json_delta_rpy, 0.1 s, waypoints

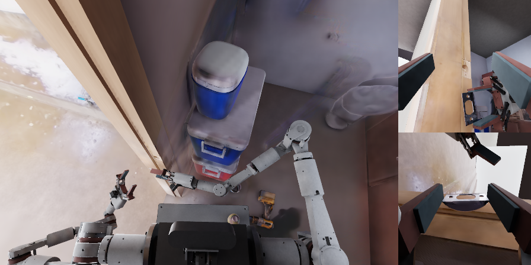R 299 218 803, 26 95 -19, 4 18 98, 56. L 262 314 851, 37 -53 76, -82 -57 0, 69. Camera 41 -2 1716, 46 3 -89, 2 -100 -2

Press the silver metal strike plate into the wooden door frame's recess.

{"right": {"position": {"x": 4.3, "y": -15.2, "z": 87.2}, "rotation": {"roll": 8.9, "pitch": -1.4, "yaw": -5.3}, "grip": 0.64}, "left": {"position": {"x": 0.1, "y": -0.2, "z": 0.1}, "rotation": {"roll": 0.0, "pitch": 0.2, "yaw": -0.3}}}
